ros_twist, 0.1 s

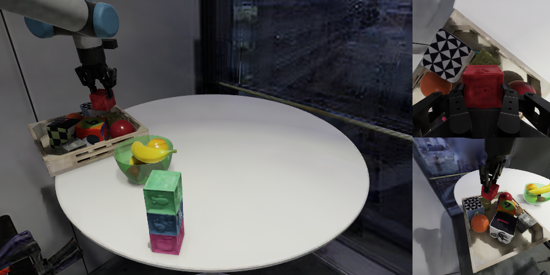R 553 386 146, 7 3 -100, 50 -87 0, 43. Camera 184 -479 461, 61 63 -48, 71 -70 -1

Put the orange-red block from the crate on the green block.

twist: {linear: {x: 0.070, y: -0.334, z: 0.076}, angular: {x: 0.02, y: 0.05, z: -0.70}}
gripper: {position: 0.003}
